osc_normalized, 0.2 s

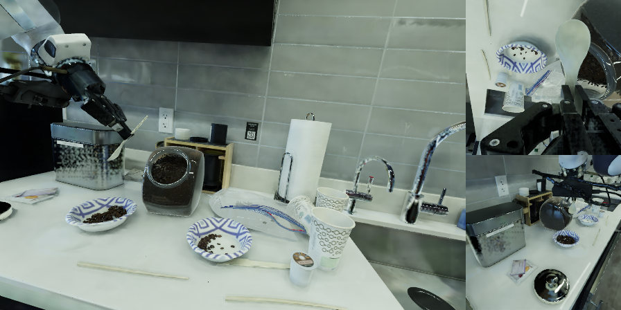R 509 176 239, 42 -53 -74, 75 66 -5, 10. Camera 267 -280 301, 84 51 -18, 54 -84 11

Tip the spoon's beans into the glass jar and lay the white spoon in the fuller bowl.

[-0.030, 0.046, -0.122, 0.122, 0.099, 0.167, 1.00]
